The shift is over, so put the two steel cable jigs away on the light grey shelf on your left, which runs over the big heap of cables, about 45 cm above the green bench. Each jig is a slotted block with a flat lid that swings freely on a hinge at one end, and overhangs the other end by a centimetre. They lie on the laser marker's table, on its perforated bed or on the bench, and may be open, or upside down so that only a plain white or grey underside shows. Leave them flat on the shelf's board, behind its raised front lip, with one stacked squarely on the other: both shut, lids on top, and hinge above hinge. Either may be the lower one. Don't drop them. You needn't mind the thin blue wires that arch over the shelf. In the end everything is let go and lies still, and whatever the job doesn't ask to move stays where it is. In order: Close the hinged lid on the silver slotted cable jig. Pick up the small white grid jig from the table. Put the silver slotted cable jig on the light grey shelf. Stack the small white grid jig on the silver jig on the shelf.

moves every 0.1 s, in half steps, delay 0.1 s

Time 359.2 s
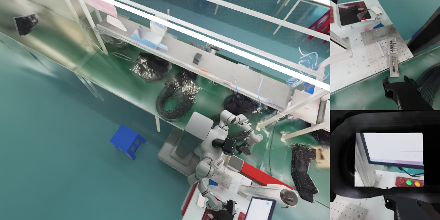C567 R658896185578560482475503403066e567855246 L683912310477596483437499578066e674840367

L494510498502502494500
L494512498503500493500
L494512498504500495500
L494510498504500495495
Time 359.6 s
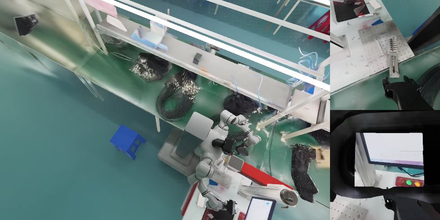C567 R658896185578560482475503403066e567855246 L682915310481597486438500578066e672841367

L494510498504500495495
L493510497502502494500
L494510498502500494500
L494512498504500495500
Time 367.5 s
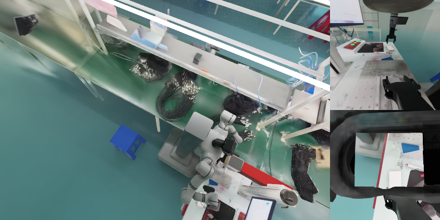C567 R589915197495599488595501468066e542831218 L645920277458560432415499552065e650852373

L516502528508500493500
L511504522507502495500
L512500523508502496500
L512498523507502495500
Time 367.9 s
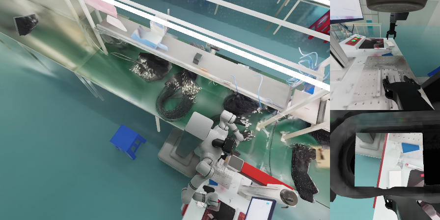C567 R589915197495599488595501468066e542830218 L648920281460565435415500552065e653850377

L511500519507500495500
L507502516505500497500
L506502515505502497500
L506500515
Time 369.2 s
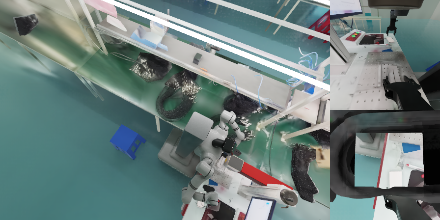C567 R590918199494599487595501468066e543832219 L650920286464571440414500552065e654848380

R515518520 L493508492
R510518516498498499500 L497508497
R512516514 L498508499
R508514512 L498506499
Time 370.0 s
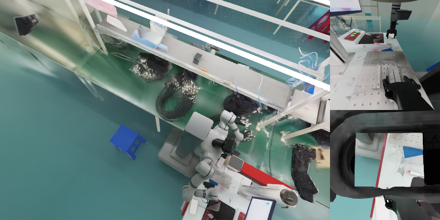C567 R593924204495599486595500469066e545836222 L650923285464571440414500552065e653849379

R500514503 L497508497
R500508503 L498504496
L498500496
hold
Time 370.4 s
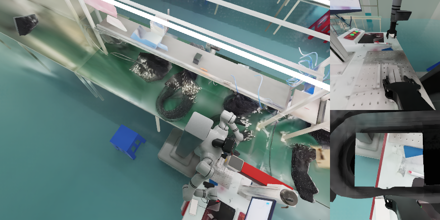C567 R593925204495599486595500469066e544836223 L650924285464571440414500552065e653849378

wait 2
R480490486
R461482471
R449480459
R449484461500500500500
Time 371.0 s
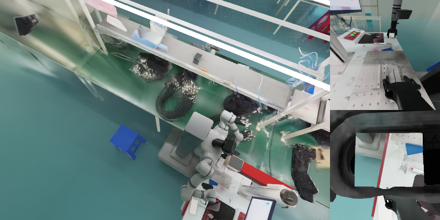C567 R588923200496599487595500469066e541834223 L650924285464571440414500552065e653850378

R447490460
R451496465
R466498475
R472500480
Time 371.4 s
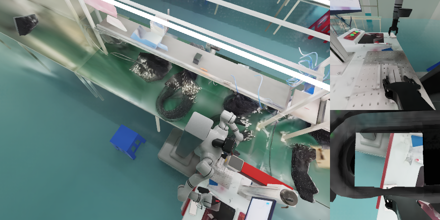C567 R578922193496599487595500469066e534827223 L650924285464571440414500552065e653850378

R477502481
R477502481
R484502485
R487500487
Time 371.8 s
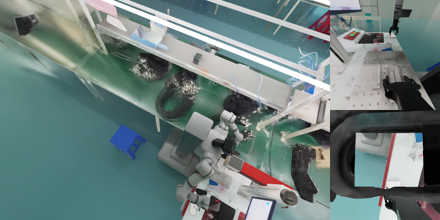C567 R575923190496599487595500469066e532826223 L650924285464571440414500552065e653850378

R492504494
R495508496
R498512499
R502514501
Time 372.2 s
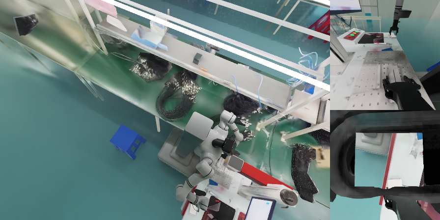C567 R573924189496599487595500469066e532825224 L650924285464571440414500552065e653850378

R502510501
R504504501
hold
hold
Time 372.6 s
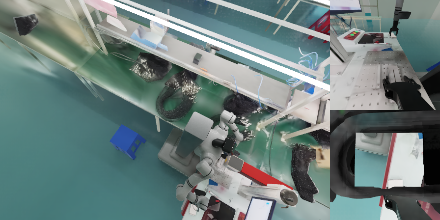C567 R573925189496599487595500469066e532826224 L650924285464571440414500552065e653850378

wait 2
R500502500 L500502500
R499504502 L500506500
R500508500 L500510500
R500512500 L500512500
R500508500 L500508500
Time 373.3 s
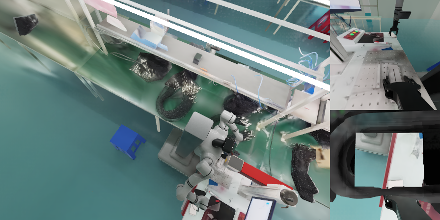C567 R573927189496599487595500469066e533827224 L650925285464571440414500552065e653850377

R502508501 L498506499
R501510498 L500508500
R501508498 L500506500
R503508500 L501504498
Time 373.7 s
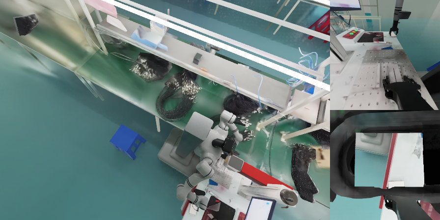C567 R573928189496599487595500469066e533828225 L650927285464571440414500552065e653850377

R502512501 L501504498
R502508501
L500504500
L500506500e508496506
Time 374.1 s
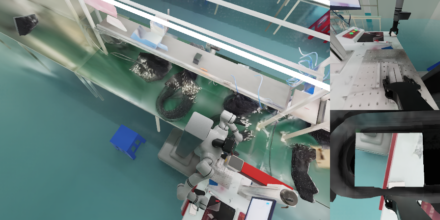C567 R573930189496599487595500469066e534829225 L649928285463571440414500552065e653850376

L502508501e508496506
L505512507
L500500500500500500500
hold
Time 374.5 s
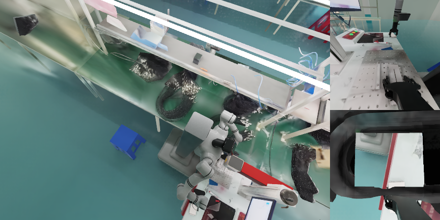C567 R573930189496599487595500469066e534829225 L649928284463570439415500552065e654850376

hold
hold
hold
R500500500500500500460 L500502500500500500460
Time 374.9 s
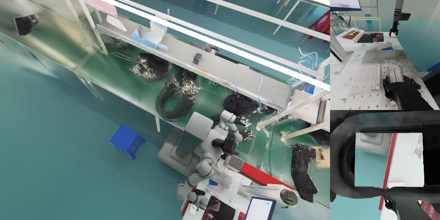C567 R573930189496599487595500469066e534829225 L649928284463570439415500552065e654850376

R500500500500500500460 L500502500500500500460
R500500500500500500460 L499502502500500500460
R500500500500500500460 L500502503500500500460
R500500500500500500460 L500502503500500500460
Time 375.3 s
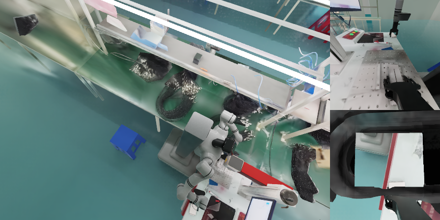C567 R573930189496599487595500469061e533828225 L649928284463570439415500552060e654849377

R508454506 L504456508
R514410511 L509410515
R517390508 L522386518499496502490
R511390506500500500490 L533394526502492501490
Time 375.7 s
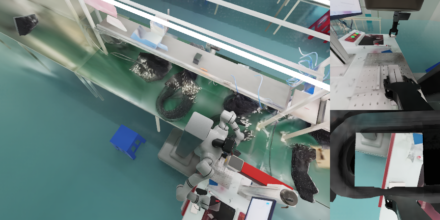C567 R576919192497599488595499469060e532824223 L650916286463571440414499551060e656847382

R520394516507500498490 L542400534505486504490
R525398520510500498490 L549402535504482508490
R536400526515498494490 L554404538505480507490
R541402528519500492490 L551404539505480507490
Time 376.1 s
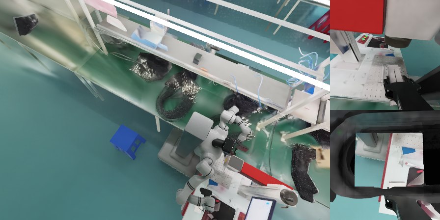C567 R582898197500600495595499468060e532814216 L660897293468572439408493540060e661839391

R543404532519500492490 L550402537505480507490e522456533
R543404532519500492490 L551404539505480507490e524452527
R542404534519500492490 L548402536505482507490
R545402534520500491490 L550402537505482507490
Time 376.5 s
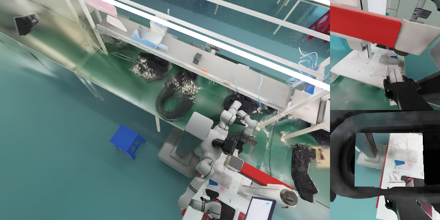C567 R591878205506599510594498466060e536806209 L671878302474574438404485523060e665829398

R545404536520500491490 L551404536503482505490
R546404535520502491490 L550408537505480507490
R548404539520500491490 L550410537505478507490
R551406539522500489490 L548412536503478505490
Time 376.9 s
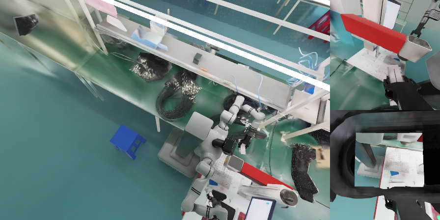C567 R601859213513596526593497464060e543798204 L681860311479575438403479507060e670816403

R553408543523500488490 L548416536503478505490
R554408544524500489490e528450487 L547420538503478505490
R556410548526500487490e529452490 L545422536502478504490
R559412545524502486490 L542424537500476503490
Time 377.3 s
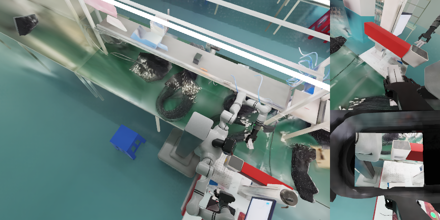C567 R613839223522587544592496462060e551790199 L693842321487577438404473487060e670802407

R562414550527500486490 L543428540502476501490
R564416554528500487490 L543432540502476501490
R555428550526500487490 L536442532499478502490e493468505
R550440543521500486490 L528452525499482502490e495476503
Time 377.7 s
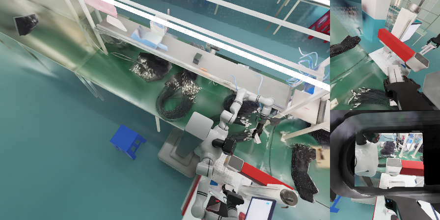C567 R624825231528577557591496460060e557787197 L701831329496578438408472471060e669793409

R544446541522500489490 L524458524500484500490
R529462528515500491490 L515468510498490499490
R529464528515500491490 L516468513498490499490
R541456535519500489490 L522462520497484500490
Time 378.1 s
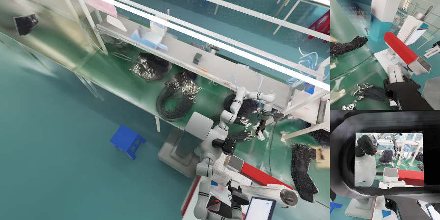C567 R631817237533568566591496458060e561787196 L705825334502579439412471461060e667789410

R547448540521500486490 L526458521498482499490
R546452542523500488490 L524460524498482499490
R547452543524500489490 L527458530497480497490
R542458537522502489490 L522466523498484499490
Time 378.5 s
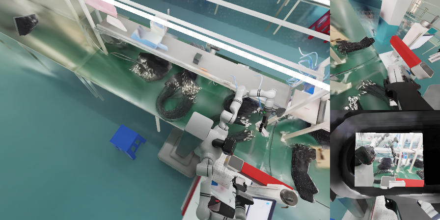C567 R640809244538556574590496457060e566790195 L710819340510579439419471449060e665784411

R541460538523502488490 L524466524498482499490
R546460545526500487490 L530458532497476497490
R536464534519500489490 L525468523498482496490
R538466536522500489490 L524470524500482497490
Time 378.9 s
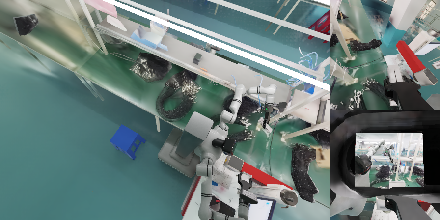C567 R649804251542543580589496455060e570796194 L715813347519579441428471438060e662781412

R546466545526500487490 L531462535500476497490
R533472532519500489490 L522470523500484497490
R532476531518502491490 L520474524500482497490
R545478539524502489490 L528468533501474496490
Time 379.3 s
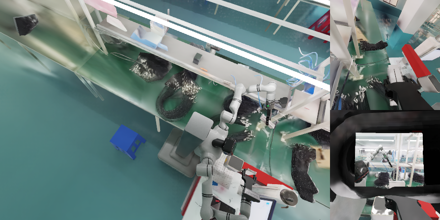C567 R656800258545530584589497454060e574802195 L720809354527579446437471428060e660777412

R553474545528502487490 L535466543502470494490
R553474545528502487490 L535466543502470494490
R552470547530502485490 L533470545502468494490
R553472545530502485490 L533472545503468493490
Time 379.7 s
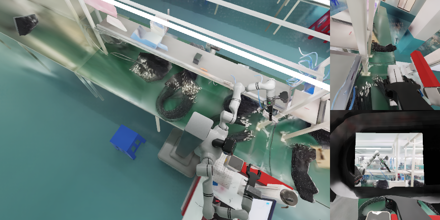C567 R668798267549510587587498451060e581814198 L726803365541580456458474413060e656773413

R550472546528500487490 L532476546505470494490
R550472546530500488490 L533476545505470494490
R530476527519500492490e530542529 L532478546505468491490
R507482508510500498490 L530480545508468491490
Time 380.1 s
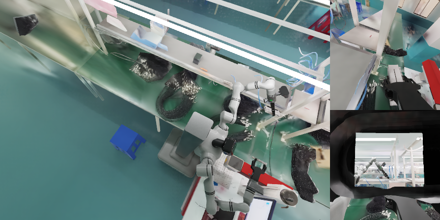C567 R677796275549494587587500451060e588823203 L731801375550581469477478405060e654771413

R498482499 L529486547508468493490
R498484499 L529486547509468492490
R498484499 L528488548510466490490
R498484499 L527490550510466490490
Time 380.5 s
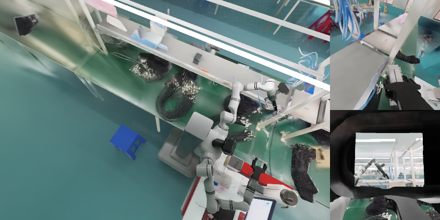C567 R678795276549492587587500451060e589825205 L736800386558581488502484401060e652768413

R498486499 L527490550510468490490
R498492499 L527492550512468492490
R500496500 L528494551512466492490
L528494551512466492490
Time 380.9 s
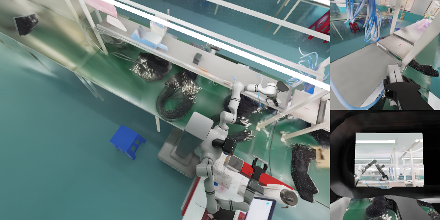C567 R677794276549491587587500451060e589825205 L740801398561579510528491404060e651765411

L527492550513466493490
L527492550513468493490
L528490548515468491490e511460468
L528490551515466491490
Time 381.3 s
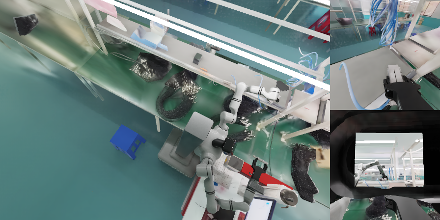C567 R677794276549491586587500450060e589825205 L744803410557576532553497415060e652758406

L536486544512476492490
L542486537509484492490
L528488523507492495490
L528490513
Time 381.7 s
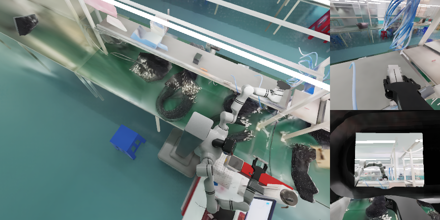C567 R677794276549491586587500450060e589825205 L748804421551572547568500426060e654748396

L534498515
L529500521
L524498514
L518500509
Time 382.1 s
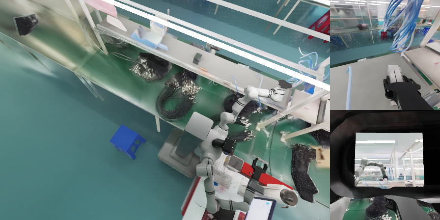C567 R677794276549491586587500451060e589825205 L753805424552571547567500426060e657744389

L516502505
L516502503
L516500503
L516500503
